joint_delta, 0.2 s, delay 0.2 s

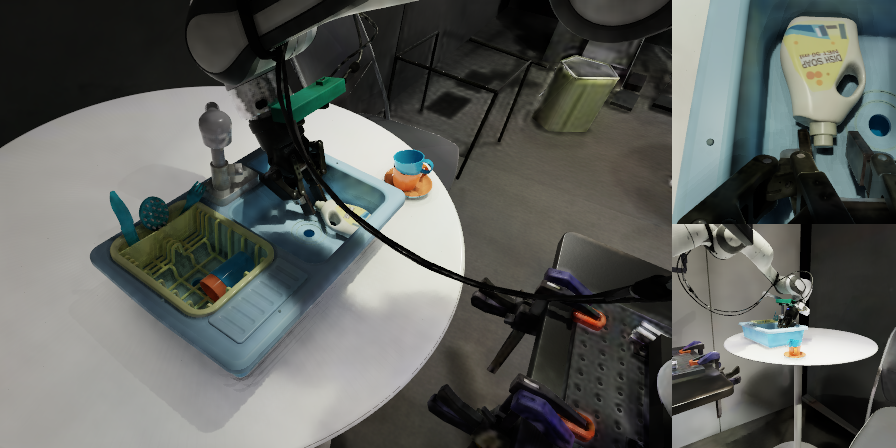R joints -5 59 1 -64 0 89 1, 595 -42 56, -58 5 -82, 7 100 1, 28. Camera 338 432 524, 30 -66 -69, -87 -49 9

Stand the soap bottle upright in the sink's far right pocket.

R500491497483498506496501
